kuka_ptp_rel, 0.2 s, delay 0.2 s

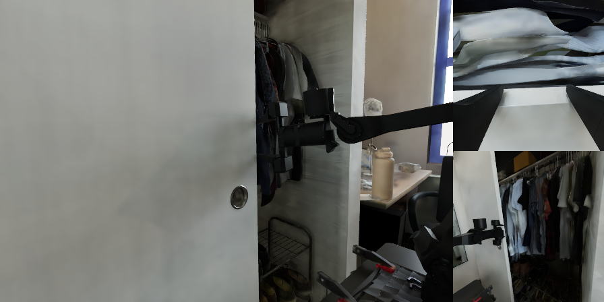R joints 23 68 58 5 10 91, 392 131 342, 97 21 -10, -9 -3 -100, 85. Camera -61 588 380, 79 -60 -11, -61 -80 -3

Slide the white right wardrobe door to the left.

PTP_REL {A1 1.62, A2 0.96, A3 0.37, A4 0.60, A5 1.58, A6 0.17}
